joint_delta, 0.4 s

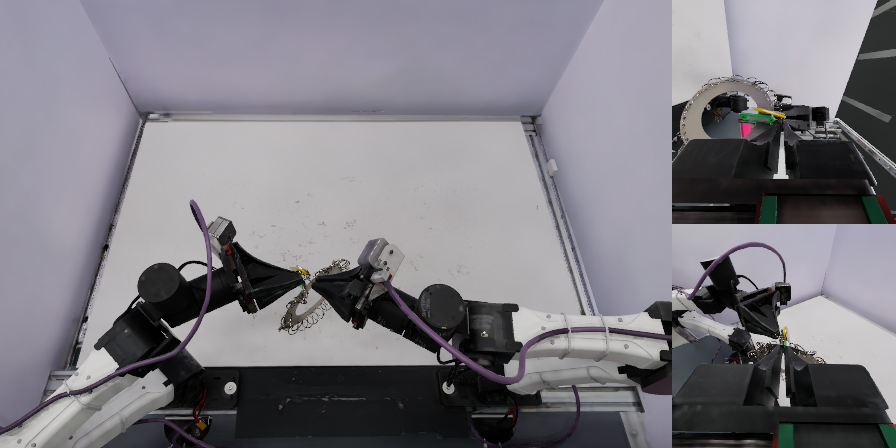R joints 83 53 44 9 23 4, 100 29 321, 49 87 1, 87 -49 -7, 2. L joints -43 25 29 -3 22 -99, 110 74 324, 43 -90 2, 11 7 99, 3. Camera -172 9 946, 52 0 -86, -1 -100 0

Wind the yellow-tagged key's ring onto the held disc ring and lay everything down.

R496498493506472494498 L503498499501512503497
